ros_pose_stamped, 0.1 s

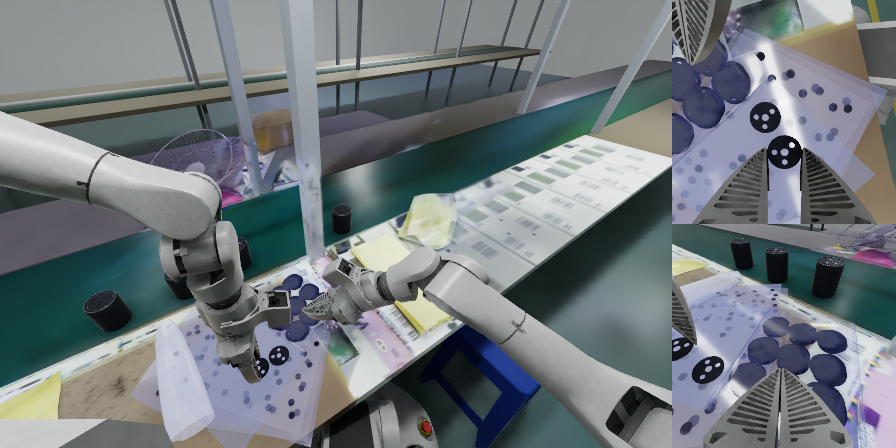R 285 101 32, 22 71 -67, 95 -30 0, 0. L 145 200 42, -1 0 -100, -97 -26 1, 42. Base. Camera -114 25 627, 78 1 -62, 0 -100 -1
right_pose: {position: {x: 0.2845, y: 0.1011, z: 0.0319}, orientation: {x: -0.737, y: -0.540, z: -0.327, w: 0.240}}
right_gripper: {position: 0.0000}
left_pose: {position: {x: 0.1454, y: 0.2002, z: 0.0419}, orientation: {x: 0.794, y: -0.608, z: -0.002, w: 0.004}}
left_gripper: {position: 0.0421}
base: {forward: 0.0000, left: 0.0000, turn_left: 0.000}

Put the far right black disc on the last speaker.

right_pose: {position: {x: 0.2845, y: 0.1011, z: 0.0319}, orientation: {x: -0.738, y: -0.540, z: -0.327, w: 0.240}}
left_pose: {position: {x: 0.1651, y: 0.2302, z: 0.0637}, orientation: {x: 0.806, y: -0.592, z: -0.003, w: 0.005}}
left_gripper: {position: 0.0383}
